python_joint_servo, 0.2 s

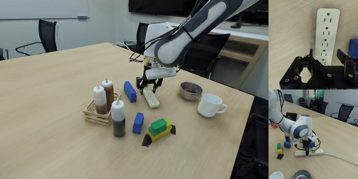R joints 1 46 4 -96 -6 144 42, 675 55 26, 1 0 -100, 58 82 1, 70. Camera 410 535 420, 49 -66 -57, -78 -62 4
arm.servo_j([0.019, 0.808, 0.067, -1.681, -0.098, 2.506, 0.735])
arm.gripper.move(0.070)

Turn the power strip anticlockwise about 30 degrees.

arm.servo_j([0.019, 0.771, 0.069, -1.699, -0.093, 2.474, 0.741])
